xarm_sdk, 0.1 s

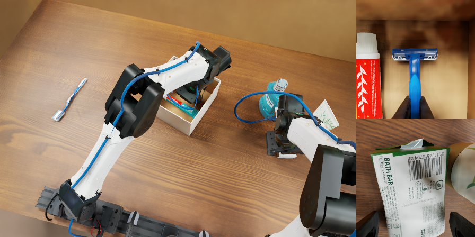R 337 -280 30, 17 -32 -93, 19 -92 35, 66. L 450 76 29, 18 33 -93, 95 -29 9, 10. Camera -17 -22 823, 41 11 -90, 27 -96 1
right.set_servo_cartesian([337.5, -280.0, 30.0, 159.3, -5.3, 14.0])
right.set_gripper_position(582)
left.set_servo_cartesian([450.0, 76.0, 28.7, 174.7, -21.3, 75.1])
left.set_gripper_position(83)

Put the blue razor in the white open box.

right.set_servo_cartesian([336.7, -279.1, 28.1, 160.0, -5.1, 14.4])
right.set_gripper_position(578)
left.set_servo_cartesian([448.2, 74.9, 25.4, 175.2, -21.8, 74.5])
left.set_gripper_position(0)
